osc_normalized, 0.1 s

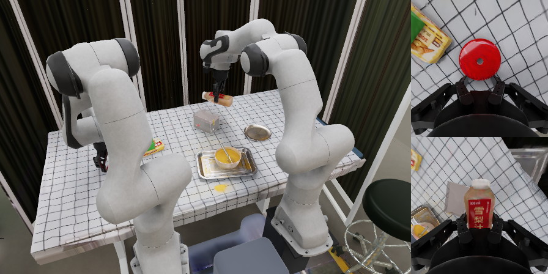R 695 -198 136, -11 10 -99, 77 -62 -15, 57. L 492 386 13, 0 0 -100, -85 53 0, 63. Camera -533 262 889, 75 -24 -61, -30 -95 0

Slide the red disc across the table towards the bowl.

[-0.042, 0.045, 0.007, 0.015, -0.015, 0.023, 0.59, -0.032, -0.050, 0.000, 0.000, -0.001, 0.005, -0.49]
